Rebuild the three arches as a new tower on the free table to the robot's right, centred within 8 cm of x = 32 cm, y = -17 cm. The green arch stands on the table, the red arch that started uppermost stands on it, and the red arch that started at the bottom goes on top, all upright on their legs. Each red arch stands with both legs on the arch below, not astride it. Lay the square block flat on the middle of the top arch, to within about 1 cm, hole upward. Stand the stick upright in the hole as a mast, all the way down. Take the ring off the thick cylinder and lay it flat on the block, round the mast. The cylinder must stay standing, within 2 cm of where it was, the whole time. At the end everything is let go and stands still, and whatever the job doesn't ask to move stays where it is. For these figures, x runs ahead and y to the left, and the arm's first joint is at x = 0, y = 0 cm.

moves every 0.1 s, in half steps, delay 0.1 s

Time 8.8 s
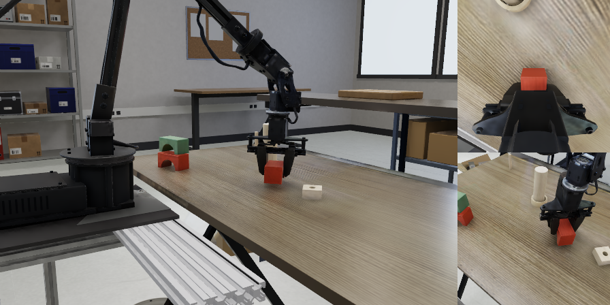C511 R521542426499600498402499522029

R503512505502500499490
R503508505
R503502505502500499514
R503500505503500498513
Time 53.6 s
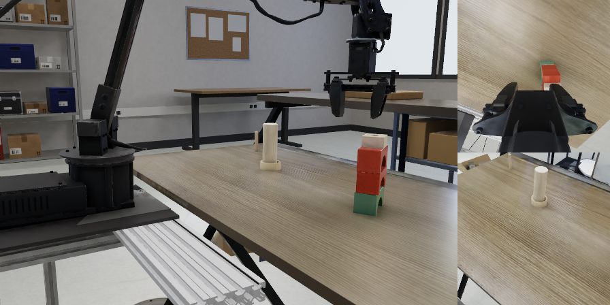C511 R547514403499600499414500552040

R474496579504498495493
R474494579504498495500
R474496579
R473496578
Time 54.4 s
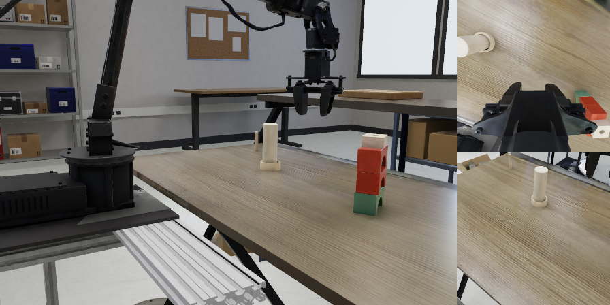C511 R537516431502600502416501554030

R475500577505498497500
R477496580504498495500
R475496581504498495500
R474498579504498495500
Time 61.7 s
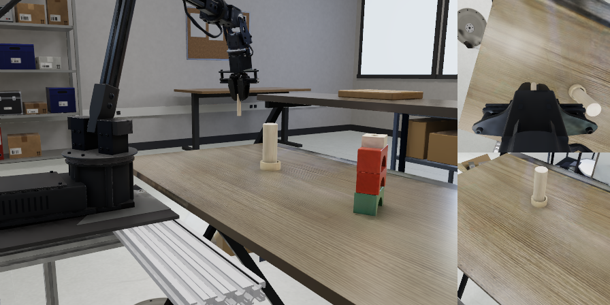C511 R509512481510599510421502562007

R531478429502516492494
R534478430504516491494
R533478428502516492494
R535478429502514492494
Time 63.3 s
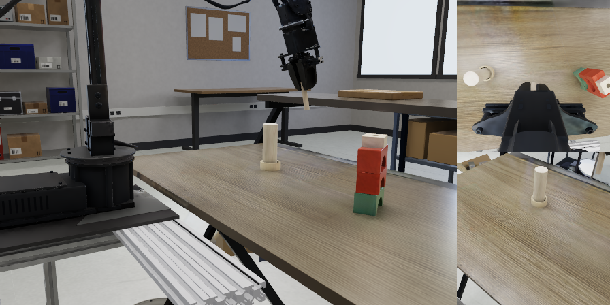C511 R536504427528596503454511588007

R533488433501516495494
R535484432502514492494
R536482431502514492494
R535482432502516492494
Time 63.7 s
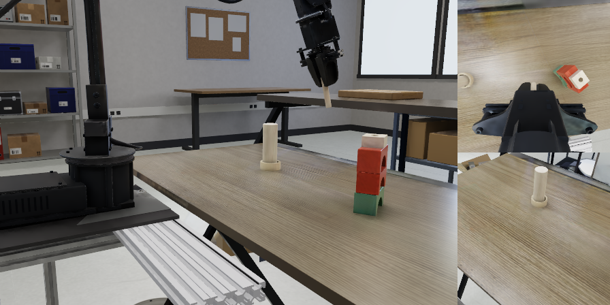C511 R542502414532595501463512592007

R535486429500516493494
R533492428501516497494
R529496435503516501494
R517498458503510501494
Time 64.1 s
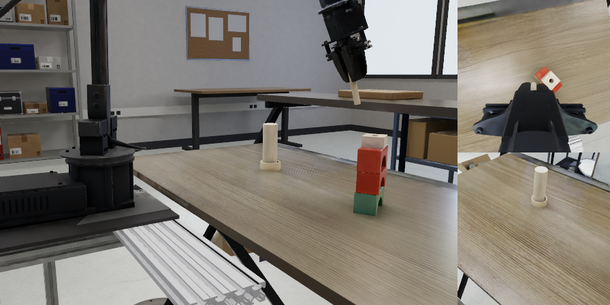C511 R549500401536593498474512596007

R514506469503506505494
R510512473505504509494
R509514472503506510494
R508512477503506510494
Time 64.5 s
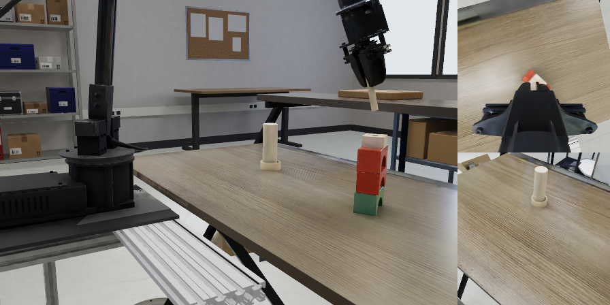C511 R552502394533594498478510597007

R506504487503502505494
R501506495504500507494
R498508501503500510494
R499510503503500510494
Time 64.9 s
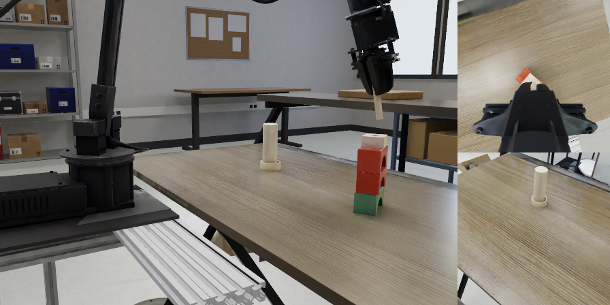C511 R553505391528596499480507598007

R498510501504500507494
R499510503505498509494
R497508502502498508494
hold
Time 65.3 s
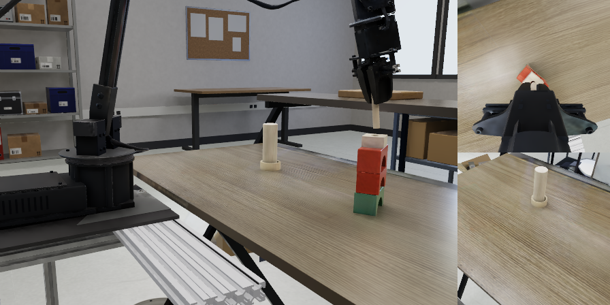C511 R553508391522598501480504598007

R499494503
R498494501
R498494501
R500496500
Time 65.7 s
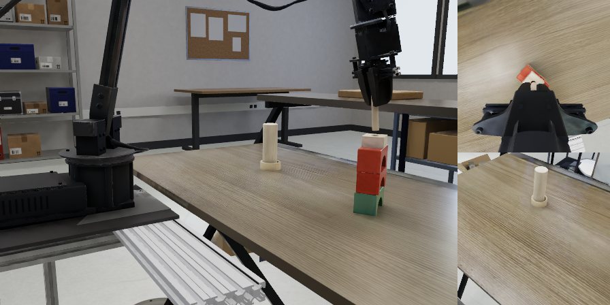C511 R553508391521598501480504598007

hold
hold
R500500500501500502494
R501502502502500503494
R501506502
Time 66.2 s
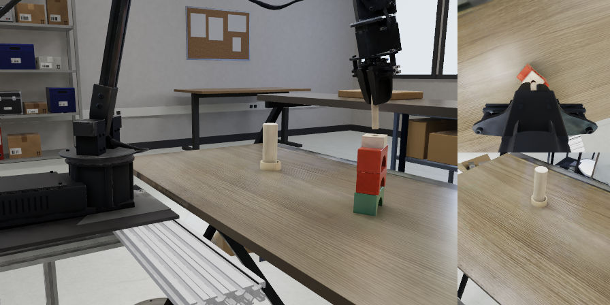C511 R553508391521598501479503598007

R500508500502500503494
R500506500
R500506500
R502504499501500502494
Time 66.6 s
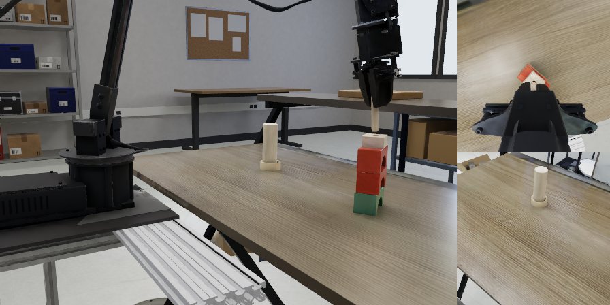C511 R553509391519598502479502598007

R502506499
R500508500502502503494
R500508500
R500508500
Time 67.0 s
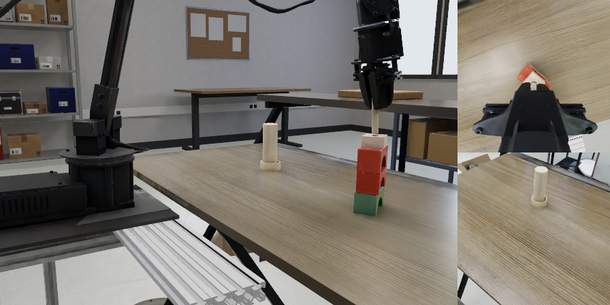C511 R553510391518598502479502598007

R502508499501500502494
R502506499
R502504499
hold
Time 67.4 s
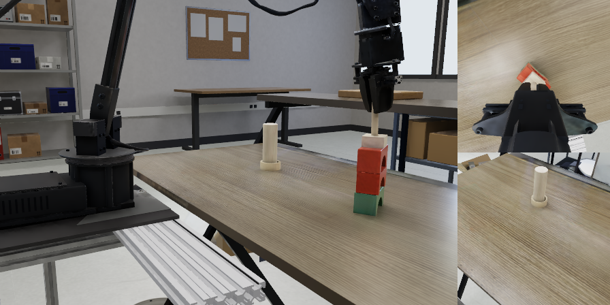C511 R553511391517599502479501598007

hold
R500506500501500502494
R500512500500500504494
R502512499
R500512500
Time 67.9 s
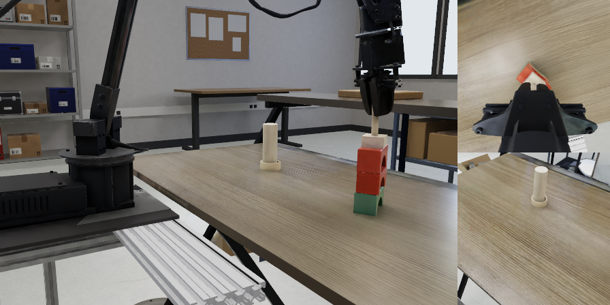C511 R553512391516599503479501598007

R500510500500500504494
R500508500500500504518
R500506500499500503518
R500500500500500500513
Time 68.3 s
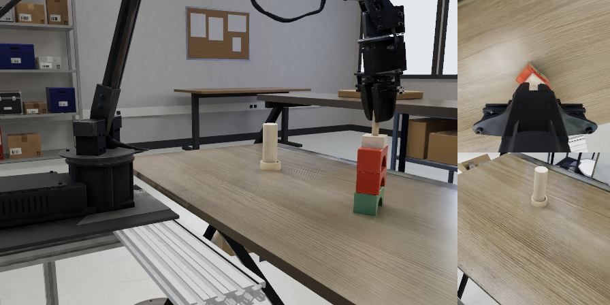C511 R554514391514599503479500598016

hold
hold
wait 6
R502470499499500498500
R503442498497500495500
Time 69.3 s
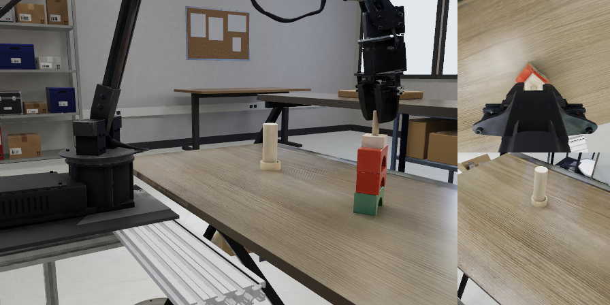C511 R554513391513599503479500598023

R491438517498498489500
R474452538498496489500
R463468556497494479500
R460490567497492471500
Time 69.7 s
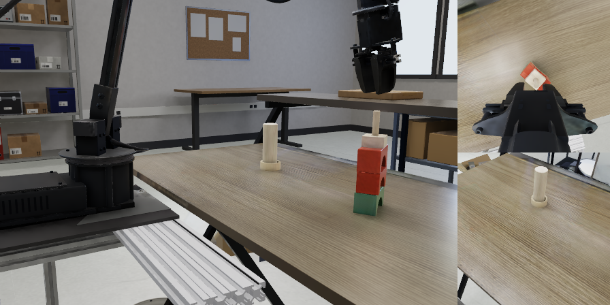C511 R550503395521598503478502598023

R460502571500490468500
R464504569501488465500
R464508569502486464527
R464508569505486465527
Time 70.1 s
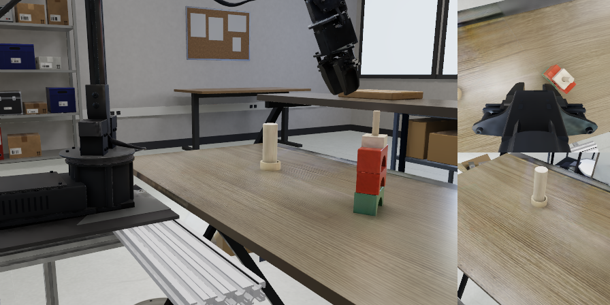C511 R544505407540592505473506596029

R462508570508484466516
R462508570511482466500
R460510571512482468500
R460510571514482469500
